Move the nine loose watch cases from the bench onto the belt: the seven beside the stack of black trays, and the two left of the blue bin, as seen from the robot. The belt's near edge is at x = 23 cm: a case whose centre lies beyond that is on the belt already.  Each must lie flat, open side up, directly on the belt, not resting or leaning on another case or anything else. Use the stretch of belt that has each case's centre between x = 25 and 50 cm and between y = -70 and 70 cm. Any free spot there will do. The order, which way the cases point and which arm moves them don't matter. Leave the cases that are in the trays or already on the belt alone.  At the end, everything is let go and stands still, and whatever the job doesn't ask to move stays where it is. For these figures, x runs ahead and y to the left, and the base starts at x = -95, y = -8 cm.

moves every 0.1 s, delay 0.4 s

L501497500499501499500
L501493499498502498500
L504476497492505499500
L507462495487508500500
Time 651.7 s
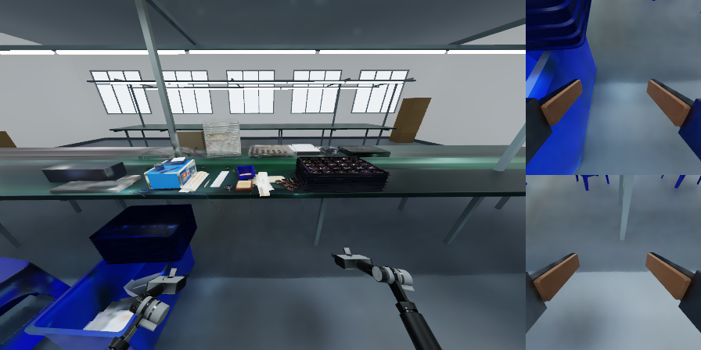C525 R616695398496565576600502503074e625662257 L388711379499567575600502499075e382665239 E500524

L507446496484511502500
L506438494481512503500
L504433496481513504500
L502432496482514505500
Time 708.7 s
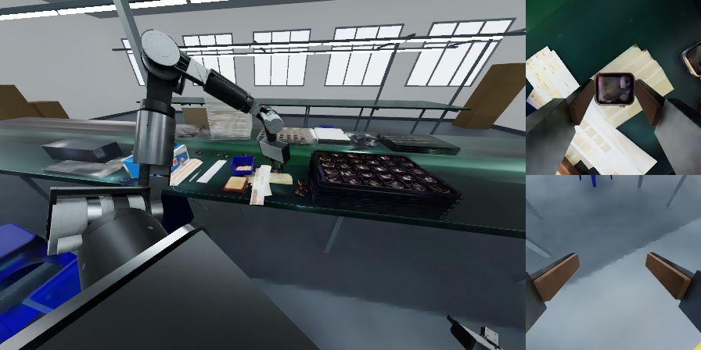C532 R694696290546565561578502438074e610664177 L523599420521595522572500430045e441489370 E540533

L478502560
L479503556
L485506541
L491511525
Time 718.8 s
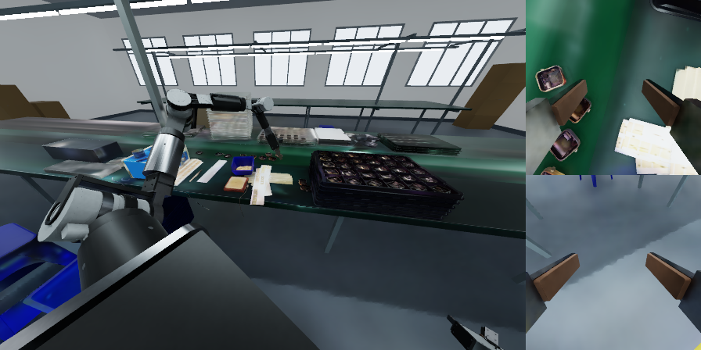C532 R694696290546565561578502438074e610664177 L531595447545589501503500400063e430518397 E540533

L529501443498529497500
L524502452499525498500
L521502459498521499500e528519500
L513500475499513499500e517518502
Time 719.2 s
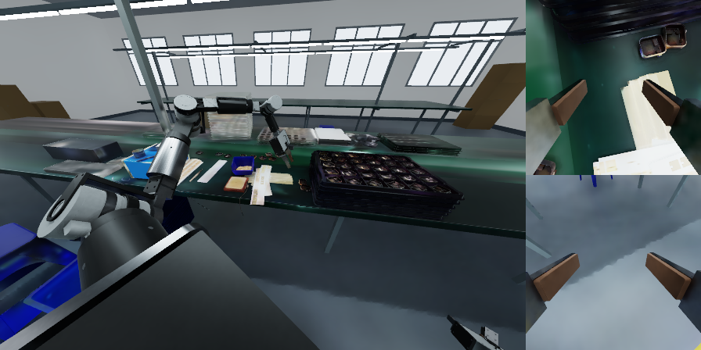C532 R694696290546565561578502438074e610664177 L542595425545587482463501407063e435522398 E540533

L506502489500505499500
L502500495
hold
hold
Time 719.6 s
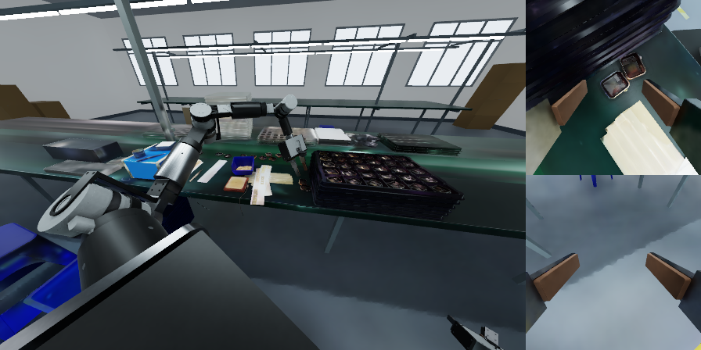C532 R694696290546565561578502438074e610664177 L552595403537585464430500428063e447528398 E540533

hold
L500505500
L500509501
L499517501
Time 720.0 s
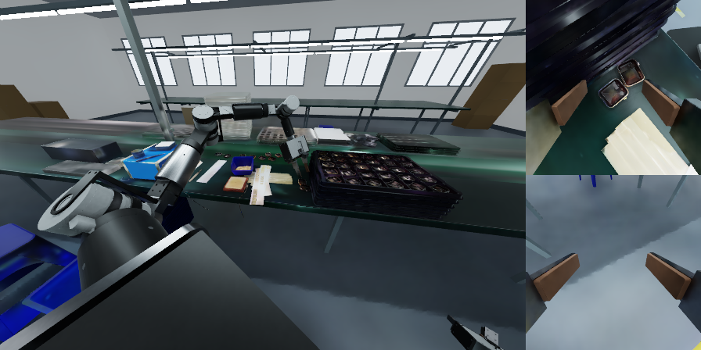C532 R694696290546565561578502438074e610664177 L554595400536585462427500432063e449530398 E540533

L499523500
L499518500e499516506
L499512500e499514505
L500509500
L500507500
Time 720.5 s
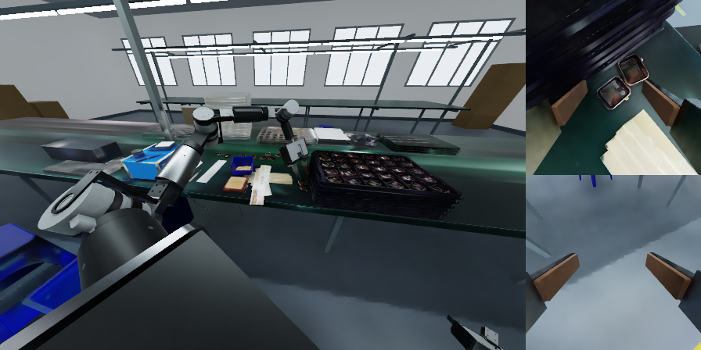C532 R694696290546565561578502438074e610664177 L554600400536585462427501432063e449532399 E540533

L500504500
L500502500
L500502500499500500463
L500501500499500500463
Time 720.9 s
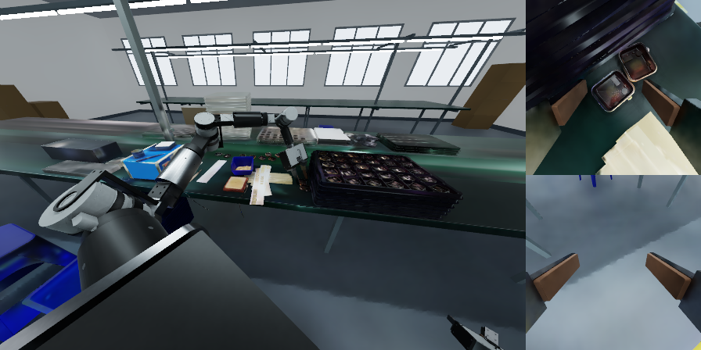C532 R694696290546565561578502438074e610664177 L553605400536585462427501432063e448536400 E540533

L500500500500500500476
L500501500500500500476
L500501500500500500476
hold
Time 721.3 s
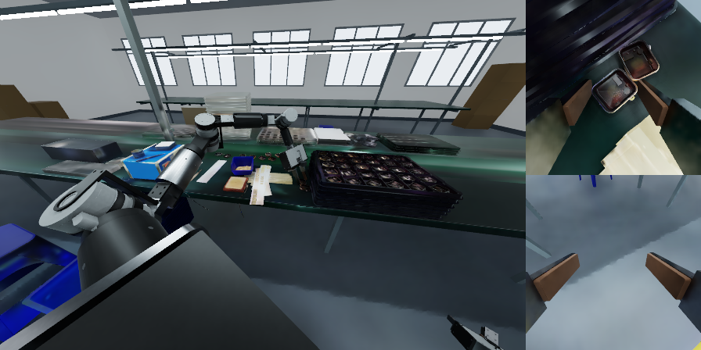C532 R694696290546565561578502438074e610664177 L553606400536585461427500432051e448537401 E540533

L500496500
L500492500
L500485502
L499479503
L497486514500495500490
L494494526500491500490
L489499543500486500490
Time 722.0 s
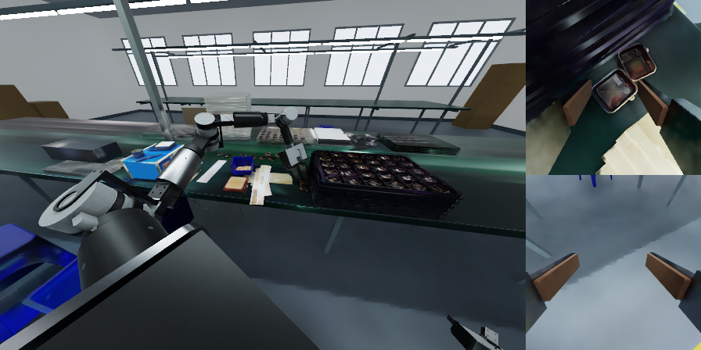C532 R694696290546565561578502438074e610664177 L553605400536585461427500432051e448537400 E540533

L486500556500482500490
L484500560500481500490
L484500561500480500490
L484501562500480500490
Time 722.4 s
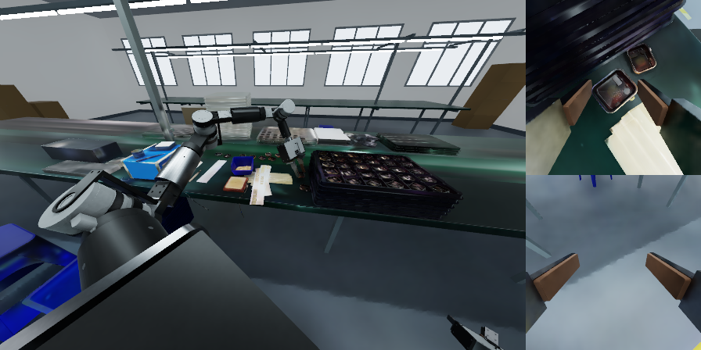C532 R694696290546565561578502438074e610664177 L552599406539585464431500427051e447534400 E540533

L483501562500480500490
L484501557500482500490
L486501553500483500490
L491507535500488500490
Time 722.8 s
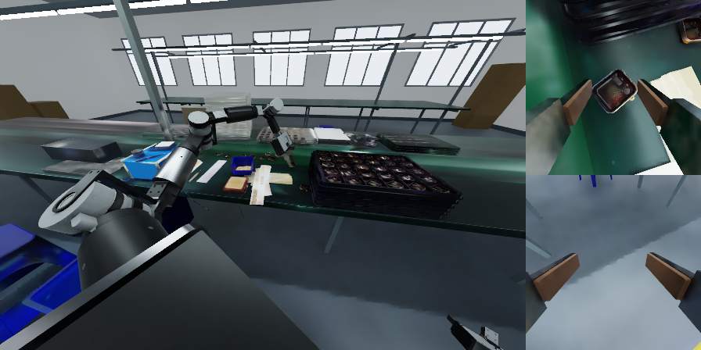C532 R694696290546565561578502438074e610664177 L545599435548585478458500409051e442536402 E540533

L495512519500494500490
L498515509e505510501
L500517502
L500511500
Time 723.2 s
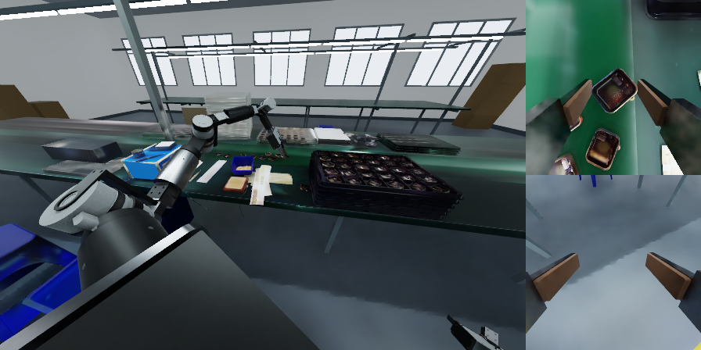C532 R694696290546565561578502438074e610664177 L539599458552585491482500402051e444539402 E540533

L499506500
L500503500500500500514
L500501500500500500512
hold
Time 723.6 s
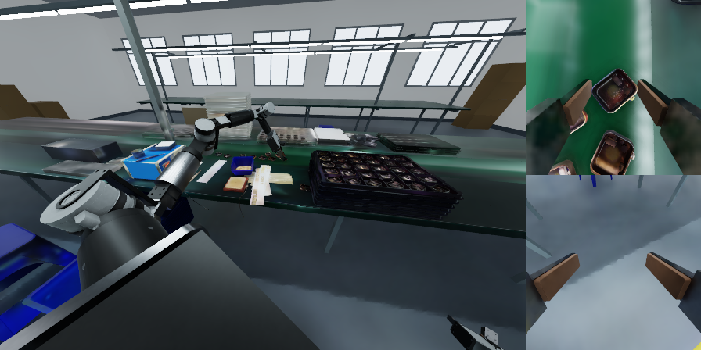C532 R694696290546565561578502438074e610664177 L538605462553585493487500401051e445543403 E540533

hold
hold
hold
L500497500
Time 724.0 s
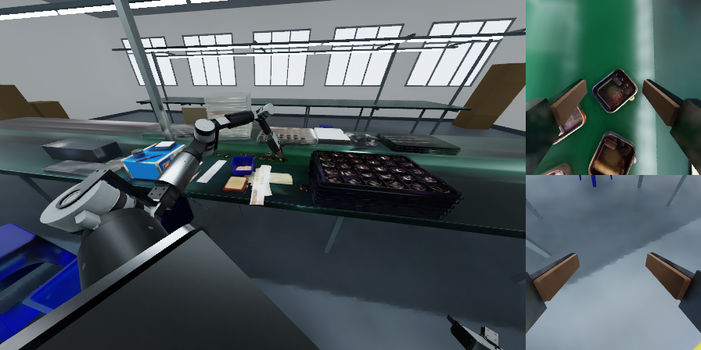C532 R694696290546565561578502438074e610664177 L538606462553585493487500401064e445543403 E540533

L500493500
L500482499
L501473498
L504477485500500500494
L507485472500501500494
L509492456500502500494
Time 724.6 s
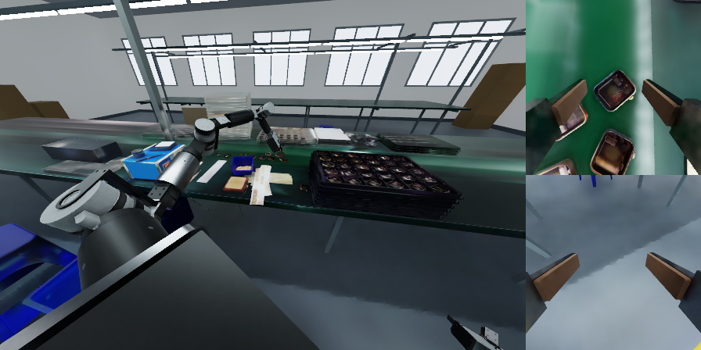C532 R694696290546565561578502438074e610664177 L538604462553585493487500401063e444542403 E540533

L513497444500502500495
L513499438
L513499438500502500500
L513499437500503500500
